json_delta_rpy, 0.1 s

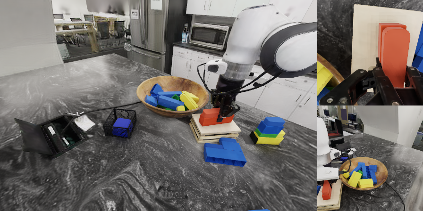R 454 21 93, -1 1 -100, -72 69 1, 29. Camera 427 496 428, 43 -69 -58, -83 -56 4

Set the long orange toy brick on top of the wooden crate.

{"arm": {"position": {"x": 0.4, "y": -0.3, "z": -0.2}, "grip": 0.00}}
